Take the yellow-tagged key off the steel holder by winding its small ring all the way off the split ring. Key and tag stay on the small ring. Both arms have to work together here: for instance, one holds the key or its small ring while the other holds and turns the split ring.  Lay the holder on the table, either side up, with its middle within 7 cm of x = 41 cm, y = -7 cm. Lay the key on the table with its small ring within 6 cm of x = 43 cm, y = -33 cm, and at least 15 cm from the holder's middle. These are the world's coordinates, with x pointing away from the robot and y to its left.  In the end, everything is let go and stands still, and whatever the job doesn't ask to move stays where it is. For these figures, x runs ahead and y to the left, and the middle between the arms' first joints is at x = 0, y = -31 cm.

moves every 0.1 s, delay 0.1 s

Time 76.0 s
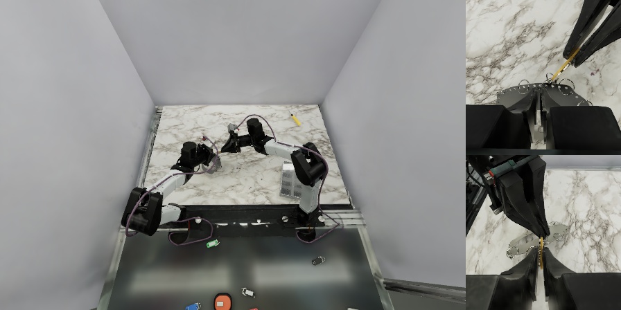C560 R487701372402517489490502599004 L479713375559542568576499435002

R501504500 L502499499
R501504500 L502499499
R501504500 L502499499
R501504500 L502499499
R501504500
R501504500
R501504500496500499490 L502499499500502502499
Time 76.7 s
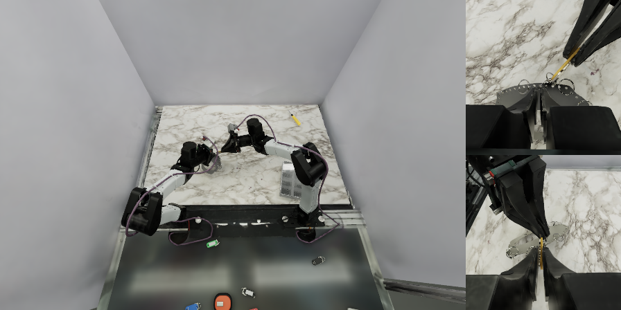C560 R487701372402516489490502599004 L479713375559543568576499435002

R501504501492500498496 L502499499501503504499
R501504502489501498500 L502499499502503506499
R501504502487501497500 L501499499502504507499
R501507501485500497500 L501501498502504508499
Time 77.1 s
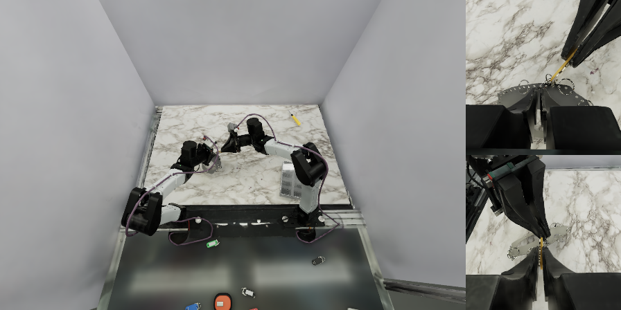C560 R487700372402516489490505599004 L479712375560543567574501433002

R501508502483500496497 L500502497502503508499
R501510501482500496497 L500503497502503509499
R502510501482500496497 L500503496502503509499
R503510501482500496497 L499502497503502509499
